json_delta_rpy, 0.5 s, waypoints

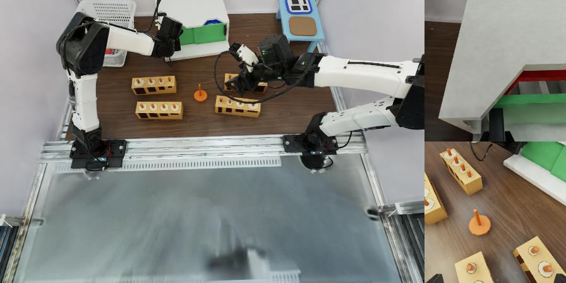R 198 -116 171, 45 66 -60, 83 -56 0, 89. L 479 152 80, 84 13 -52, 15 -99 -1, 10. Camera -291 -23 746, 39 -1 -92, -3 -100 0

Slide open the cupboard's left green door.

{"right": {"position": {"x": 0.0, "y": -0.1, "z": -0.1}, "grip": 1.00}, "left": {"position": {"x": 11.9, "y": -74.1, "z": 1.4}, "rotation": {"roll": 0.6, "pitch": -0.3, "yaw": -0.1}, "grip": 0.04}}
